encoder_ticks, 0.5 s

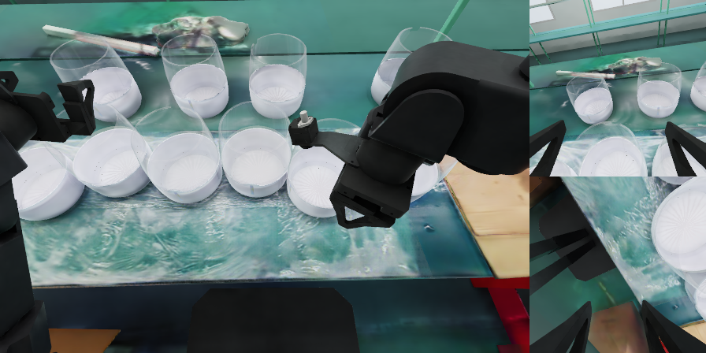R joints -76 35 88 -140 -85 -44 89, 341 -93 229, -14 7 -99, 86 -49 -16, 49. L joints 0 -24 17 131 22 -1 -56, 508 334 297, 97 5 -22, 2 -99 -16, 99. Torso joints 77. Base. Camera 219 23 523, 50 0 -87, -1 -100 -1
1187,2445,3047,457,1076,1548,3055,49,2047,1770,2236,3534,2294,2033,1406,99,77,0,0,2048

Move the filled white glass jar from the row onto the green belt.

1188,2445,3047,457,1077,1548,3056,50,2047,1770,2236,3534,2294,2032,1406,100,77,24,5,2048
